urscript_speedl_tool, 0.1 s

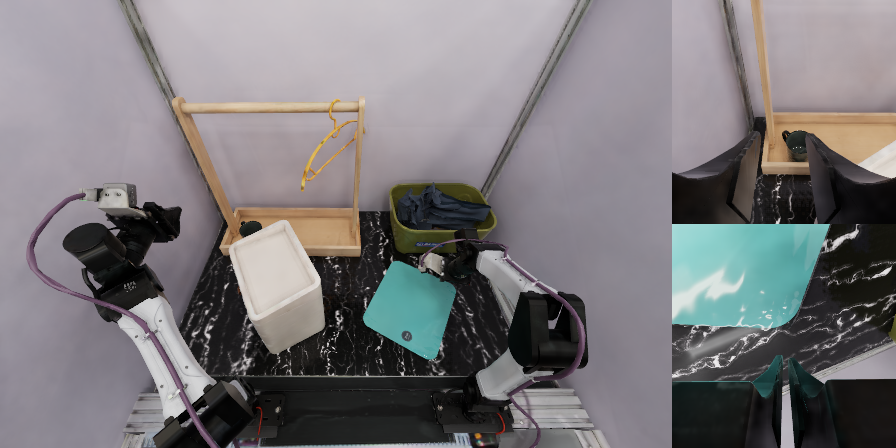R 397 776 468, -5 95 31, 22 -29 93, 5. L -398 411 438, 0 -9 100, 100 1 0, 39. Camera 869, -1 73 69, 100 1 0

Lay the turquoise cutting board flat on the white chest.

speedl(in_tool([-0.092, -0.109, 0.082, 0.25, -0.10, -0.70]), a=5) # right
rq_move(255) # right
speedl(in_tool([0.000, 0.000, 0.000, 0.00, 0.00, 0.00]), a=5) # left
rq_move(139) # left
